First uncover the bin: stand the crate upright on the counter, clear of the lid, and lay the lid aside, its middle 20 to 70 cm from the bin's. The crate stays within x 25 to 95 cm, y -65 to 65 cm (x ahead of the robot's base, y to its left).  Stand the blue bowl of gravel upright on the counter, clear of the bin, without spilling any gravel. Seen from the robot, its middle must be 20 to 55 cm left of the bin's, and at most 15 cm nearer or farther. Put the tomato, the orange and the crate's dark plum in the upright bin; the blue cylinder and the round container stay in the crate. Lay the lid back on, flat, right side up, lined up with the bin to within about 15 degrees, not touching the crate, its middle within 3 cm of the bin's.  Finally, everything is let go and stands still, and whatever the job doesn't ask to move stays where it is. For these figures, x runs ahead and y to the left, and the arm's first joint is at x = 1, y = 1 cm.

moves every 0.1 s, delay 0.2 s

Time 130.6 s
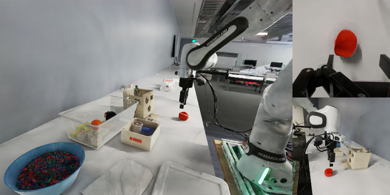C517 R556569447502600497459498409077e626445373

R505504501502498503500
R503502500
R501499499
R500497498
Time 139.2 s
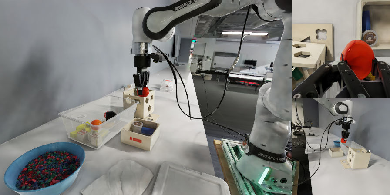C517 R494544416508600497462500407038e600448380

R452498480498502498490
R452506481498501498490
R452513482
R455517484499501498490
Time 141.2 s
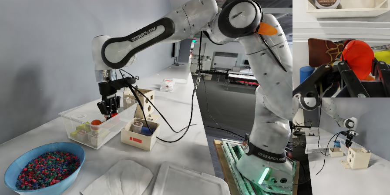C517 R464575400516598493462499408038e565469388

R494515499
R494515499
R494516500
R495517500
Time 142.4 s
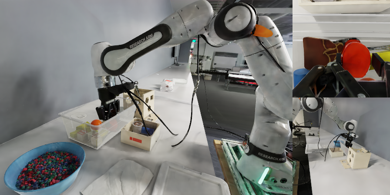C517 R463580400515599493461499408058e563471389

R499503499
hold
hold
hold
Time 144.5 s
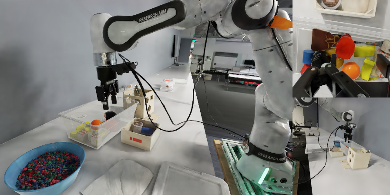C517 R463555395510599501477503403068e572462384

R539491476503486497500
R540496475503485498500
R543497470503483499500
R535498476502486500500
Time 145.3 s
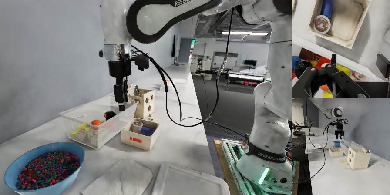C517 R480549378511599510502510400068e589452376

R532505476503485502495
R533505475503484502495
R536507472504482502500
R530505479503485501500
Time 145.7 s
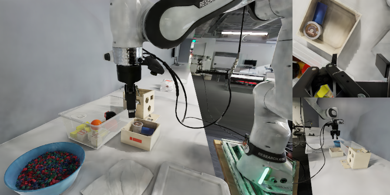C517 R488550369508599514515513402064e597449372

R531506478503485501495
R532507477503483502495
R534509473504482502500
R528506480503485502500
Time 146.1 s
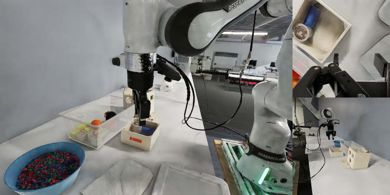C517 R496552361505598518528516405059e604447369

R529506479504485502500
R530506478504484502500
R533508474504482501500
R526506480503485501500
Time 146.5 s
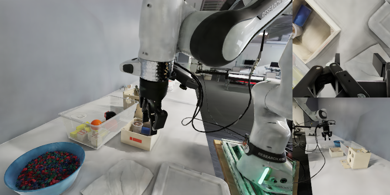C517 R503555352501598522541520411058e611446367

R527506480503485501491
R528507479504484502491
R531509474504482502494
R526507479503486502500
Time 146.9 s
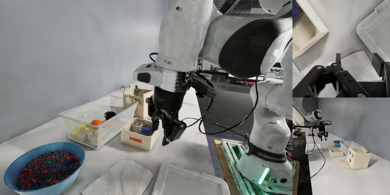C517 R511557344497597525552522418052e617446365

R527506479504485502500
R527506478504485502500
R530508474504483501500
R525506479503486501500
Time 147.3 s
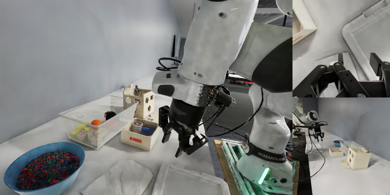C517 R519560336493596527562526426049e622446364

R525506479503486501496
R526506477504485502500
R529507473504483502500
R524505479503486501500
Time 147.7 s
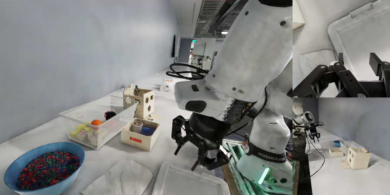C517 R527563327488595529571528436046e627446363

R524505478503487501500
R525505477503487502500
R528506472504486502500
R523505478503488502500
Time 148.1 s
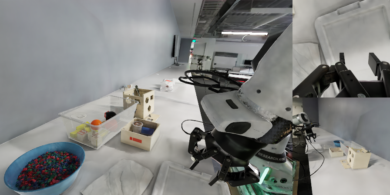C517 R535565319484594530579531446044e630446363

R522503479503490502500
R519502482502491502500
R517502483502492502500
R516502485502493502500
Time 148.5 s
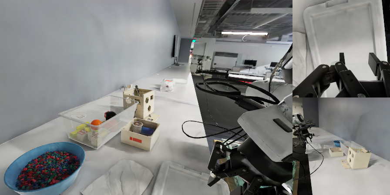C517 R542566311480593531584533457044e632446363

R513502487502494501500
R510502490501496501500
R508501492501497501500
R507501493501497501500
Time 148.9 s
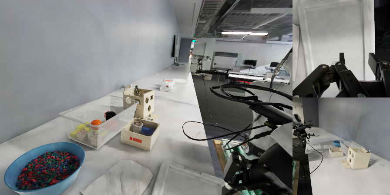C517 R547567305477592530587534463044e633447362

R507501493501497501500
R507501493501497501500
R507501492
R506501494
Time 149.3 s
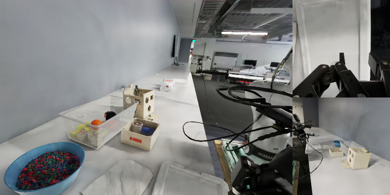C517 R549567303475592530588535466044e633447362

R504500495
R502500497
R501500498
R501500498
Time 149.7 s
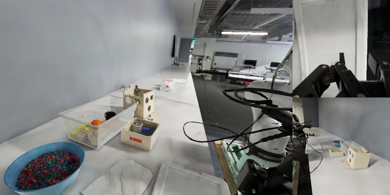C517 R551567302475592530588535467044e634447362

R501500498
hold
hold
hold
hold
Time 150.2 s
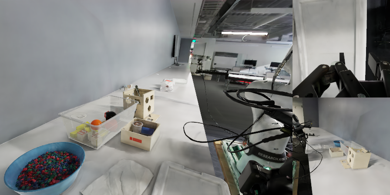C517 R551567302474592530588535468044e634447362

R498499500
hold
hold
hold
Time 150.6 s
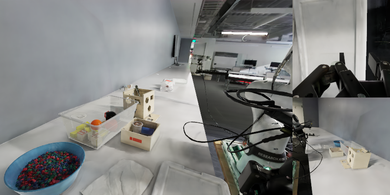C517 R551567302474592530588536468044e634447362

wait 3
R501508499498498500500
R501515497495497501500
R502529494490495503500
R502539493487493504500
R503535496489495504500
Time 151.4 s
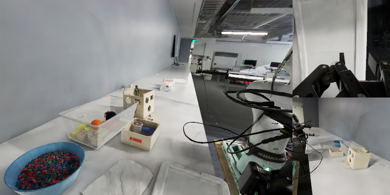C517 R551568300473592528588535468044e634447362

R502533499491496503500
R500528499492497502500
R499526498492498502500
R499523498493499501500
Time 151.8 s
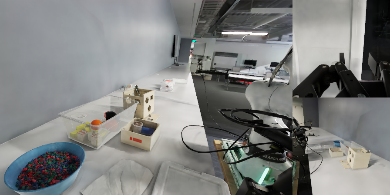C517 R551578299468593518588536470044e632447361

R500520499495499500500
R500517499496500500500
R500515500497500500500
R500513500497500500500
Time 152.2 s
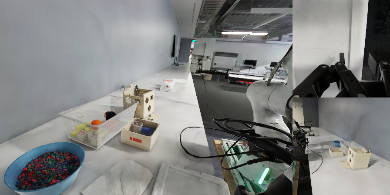C517 R549583299467593514588536470044e628447359

R500513499497500499500
R500513499497500499500
R501511498497500499500
R502508497497500499500
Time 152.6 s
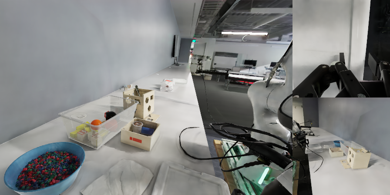C517 R548586299466593514588537470044e624447358

R502505496497500499500
R502503496
R502502496
R502502497
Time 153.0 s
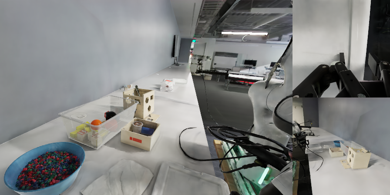C517 R548588300467593514588536470044e621447357

R502502498
R502502500
R501502501
R501502502
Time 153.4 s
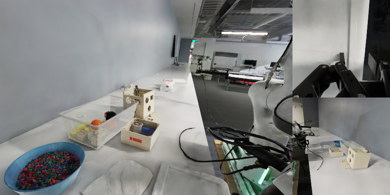C517 R548588298467594512588535469044e621447357

R501501502
R501501502
hold
hold
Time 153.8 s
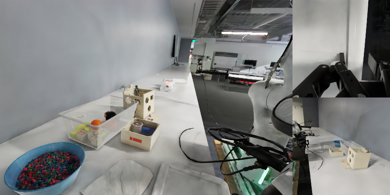C517 R549588299467594511588535469044e621447357

R500500501500500500460
R500500501500500500460
R501500501500500500460
R504503500500500499468
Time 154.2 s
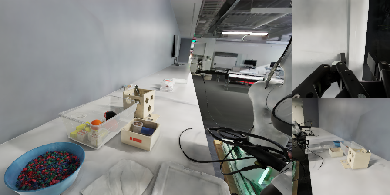C517 R548588299466594511588535469037e621447357

R504503500500500499468
R504503500500500499468
R504503500
R504503500
R504503500
R504503500
R504503500
R504503500
R504494500
R504485500
R503475501
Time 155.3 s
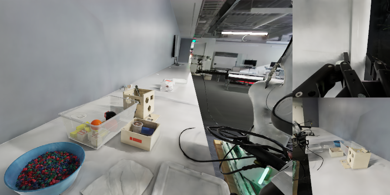C517 R548588299466593511588536469031e622447358

R500467503
R494455507502499502473
R488444509503499504473
R481436517503499505473
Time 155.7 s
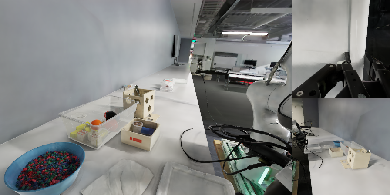C517 R551585298470595509589531467028e626446360

R476431523503499505490
R470434531502500505490
R468439537501500504490
R468448539501500503490
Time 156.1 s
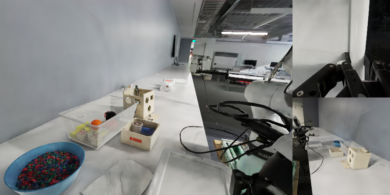C517 R547573302469594511589533468028e636447365

R470456540
R478465532
R478469532
R476470534501499502490
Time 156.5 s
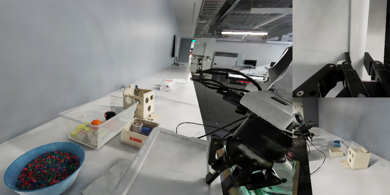C517 R537562313467594512588535467028e643448370

R477471532
R474471535502500503490
R472470537502500503490
R474472534502499503490
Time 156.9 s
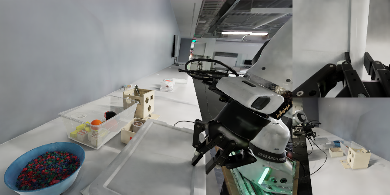C517 R531559321467594511587535466028e644448372

R471471536502499503490
R469471537502499503490
R470472532502499503490
R467471533501498504490
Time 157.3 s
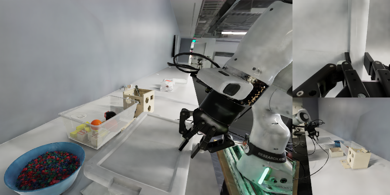C517 R525556331467594513587535465028e644448372

R465471533501498504490
R467473530501498504490
R465474532501498504490
R462476533501498503490
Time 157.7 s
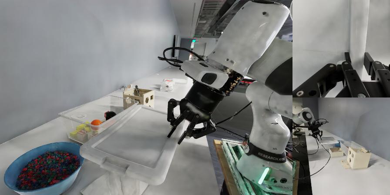C517 R519553341466593514586536465028e643448372

R465477529501498503490
R462478532
R460478534501499503490
R463479530501499503490
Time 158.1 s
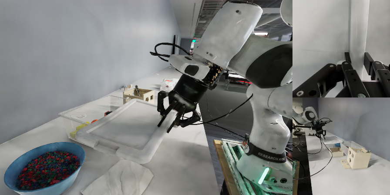C517 R512551350465593514586538465027e641447372

R461479533501499503490
R460479535501498503490
R463480532501498503490
R461480535501498503490
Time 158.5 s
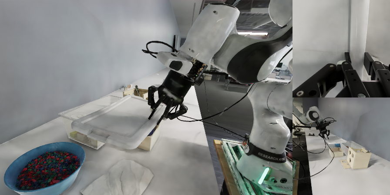C517 R505550359465592514585538464027e636446372

R459480537502499503490
R462480533502499503490
R460481535502499503490
R459481537502498503490
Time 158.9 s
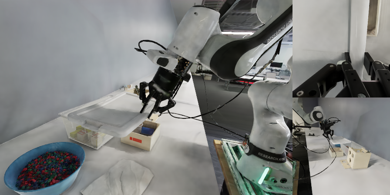C517 R498549368464592514585539463027e630446373

R462481534502498503490
R460482538502498503490
R459483539502498503490
R462483536502498503490
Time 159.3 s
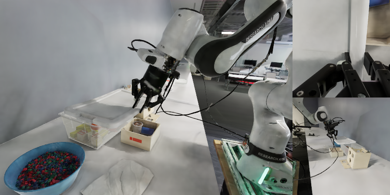C517 R490548377464592515584539463027e623445374

R462486536501499502490
R463488534
R464488532501499503490
R469487525501498503490
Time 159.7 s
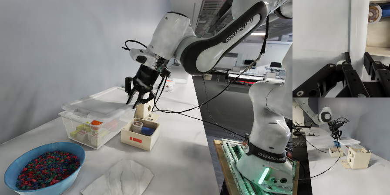C517 R483549386463592516584540463027e616445375

R474491519500498503490
R478493515500498503490
R481493513500499503490
R482492513
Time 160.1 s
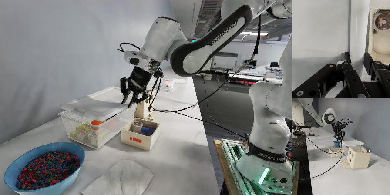C517 R478551392463592516584540464027e610446376

R483489512500499503490
R484488511501499503490
R486489509501499503490
R487489509501499503490
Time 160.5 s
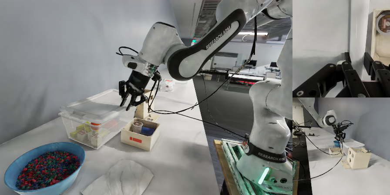C517 R476555393463592516584540463027e606446376

R487490509501499503490
R488487509501499503490
R488485509501499503490
R488483509501499503490
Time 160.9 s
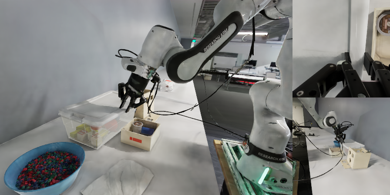C517 R476557394464592516584540463027e604447376

R489481509501499503490
R489481509501499503490
R489480509501499503490
R490483508501499503490
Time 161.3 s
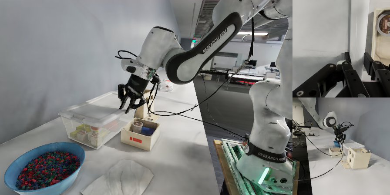C517 R475558394464592516584540463027e604447376

R494487505
R498493501
R501497499
R503499498
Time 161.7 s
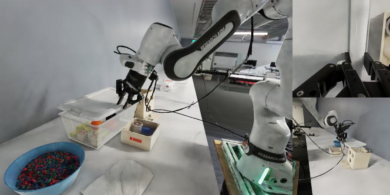C517 R472554396461591516583542464027e604447376

R503500498
R503500498
R503500498
R503500498
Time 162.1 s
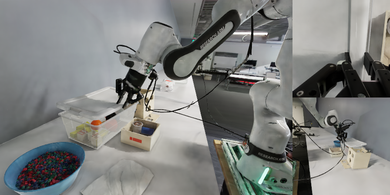C517 R472553396461590516583543464027e604447377

R504501498
R504501498
R503501498
R502501498
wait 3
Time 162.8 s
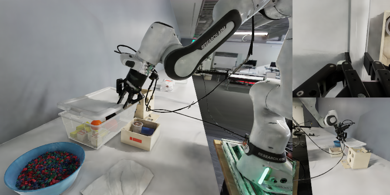C517 R473553396461591516583542464027e604447376

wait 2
R500507500499500498490
R500512501499500497490
R499515501499500496490
R498517501499500497490
R496518501
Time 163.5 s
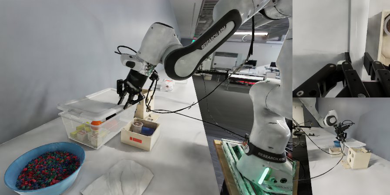C517 R473554395462591515584541464027e604447376

R495518502500499497490
R495516502
R494515502
R493514502
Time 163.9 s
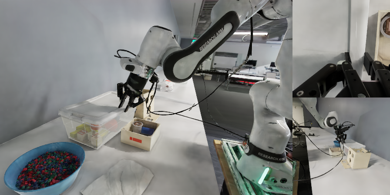C517 R474558395464592514585539463027e603447377

R492512502
R492510502
R492509502
R492509502500500501515
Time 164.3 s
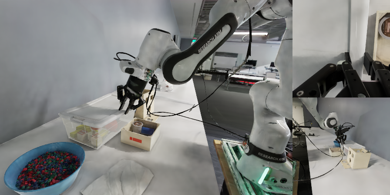C517 R475560395465593514585538464027e601448377

R492509502500500501515
R492509502500500501515
R493508502500500501508
R494505503
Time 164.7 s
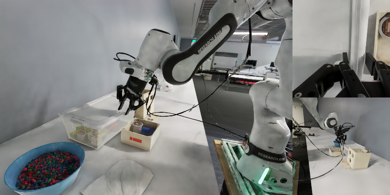C517 R474561395465593514585538464038e601448377

R495501504
R496498504
R498497503
R499497501
